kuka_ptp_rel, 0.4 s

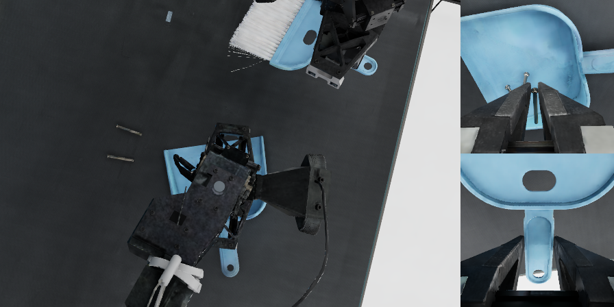R joints 40 -7 40 6 53 139, -194 -253 93, -9 2 -100, -24 -97 0, 24. L joints -10 34 -13 0 69 71, -88 -24 61, 0 -1 -100, -16 99 -1, 5. Camera -109 8 693, 5 -13 -99, -96 -27 -1

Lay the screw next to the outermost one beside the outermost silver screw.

R: GRIP(0.0)
L: PTP_REL {A1 0.14, A2 0.15, A3 -0.34, A4 -0.02, A5 0.27, A6 -45.72}
L: GRIP(0.0)
